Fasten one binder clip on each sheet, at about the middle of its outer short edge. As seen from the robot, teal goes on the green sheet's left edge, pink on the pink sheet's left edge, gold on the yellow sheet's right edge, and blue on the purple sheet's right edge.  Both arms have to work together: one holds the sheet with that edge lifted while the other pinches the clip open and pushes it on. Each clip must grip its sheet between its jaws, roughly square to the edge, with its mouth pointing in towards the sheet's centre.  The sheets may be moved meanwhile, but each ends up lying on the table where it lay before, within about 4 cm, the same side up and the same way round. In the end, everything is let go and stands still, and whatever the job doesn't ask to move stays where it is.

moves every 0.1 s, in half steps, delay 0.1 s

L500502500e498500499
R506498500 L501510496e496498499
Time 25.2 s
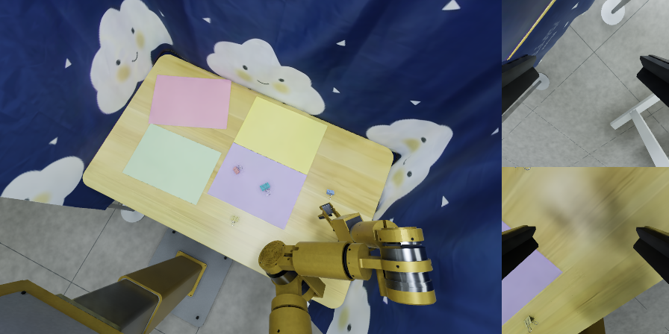C576 R559701250500600500537500407091e516654234 L339699331503600499407503464092e275629323

R506498500 L498520493496500501500e492496497
L493528491493500502500e487494493
L489538490493498502500e482492492
L486548485491498501500e477492488
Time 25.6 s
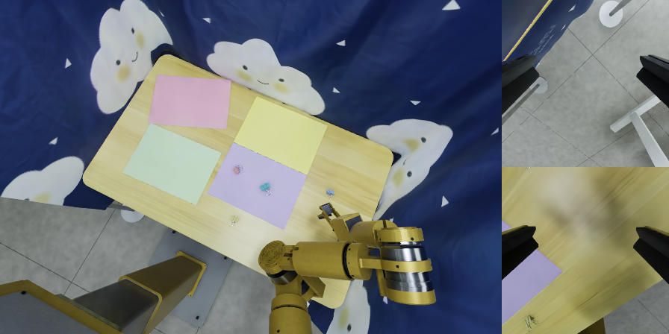C576 R559701250500600500537500407091e516654234 L338704330503600496407501464092e273629322

L481556483489498500500e475490487
L476564479489496502500e472488484
L467572474489494502500e468488482
L462578470487492500500e466488477
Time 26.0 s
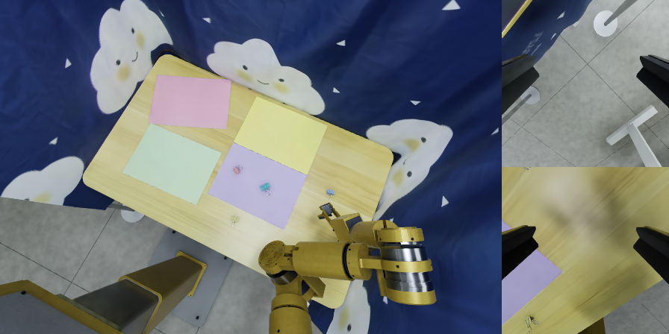C576 R559701250500600500537500407091e516654234 L334718325503599488407498463092e267626319

L453586465485490499500e462488474
L444590459485488499500e462488474
L436592454485486499500e461490472
L429592448484484497500e460490469
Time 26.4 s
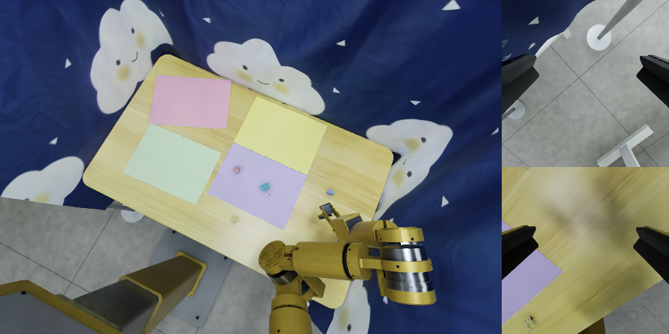C576 R559701250500600500537500407091e516654234 L326734318506598479409496458092e260624314

L424592439484482497500e459492465
L417588433488480498500e460492463
L411588420488478498500e459492460
L406582412488476498500e459494458
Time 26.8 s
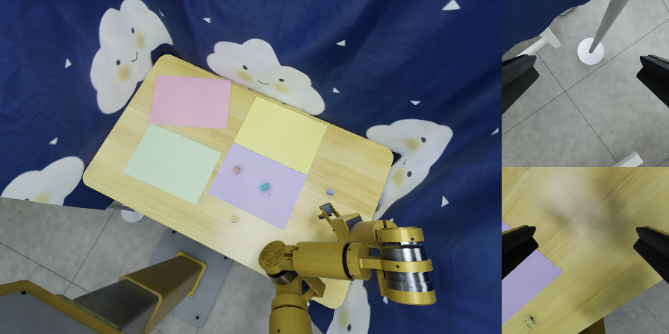C576 R559701250500600500537500407091e516654234 L313752306513595472415496448092e252623307

L401578406490474499500e459496454
L405568403492472497500e456500449
L420556408498470495500e456500444
L413550398498470499500e460498444
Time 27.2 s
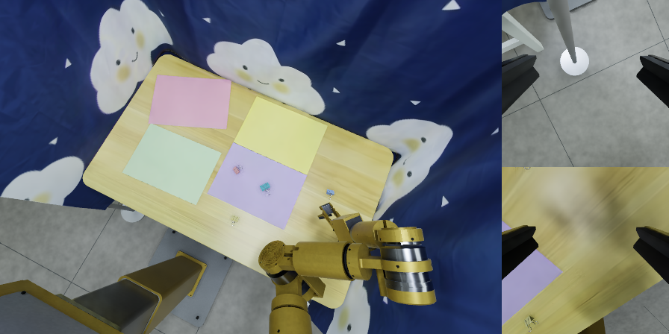C576 R559701250500600500537500407091e516654234 L294768287521593469425495434092e244622298

L414542389497470501500e463500443
L417532386499472502500e465500441
L424524384501472503500e468498440
L427516381501472504500e471500439
